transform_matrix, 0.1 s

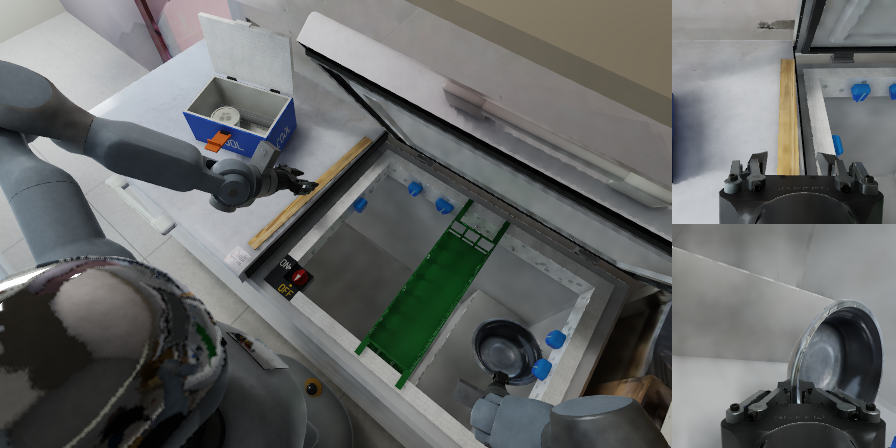R 482 -408 -183, 55 -8 -83, 81 27 51, 9. L 508 297 74, 71 -1 -71, -2 -100 0, 56. Camera 117 -136 883, 36 31 -88, 65 -76 0
right matrix: -0.185 0.813 0.553 0.482 0.958 0.274 -0.083 -0.408 -0.219 0.514 -0.829 -0.183; gripper: 0.009
left matrix: 0.708 -0.016 0.706 0.508 -0.010 -1.000 -0.012 0.297 0.706 0.001 -0.708 0.074; gripper: 0.056

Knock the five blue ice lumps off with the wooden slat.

right matrix: -0.184 0.811 0.555 0.484 0.958 0.275 -0.085 -0.410 -0.221 0.515 -0.828 -0.182; gripper: 0.002
left matrix: 0.708 -0.012 0.706 0.509 -0.007 -1.000 -0.010 0.298 0.706 0.002 -0.708 0.074
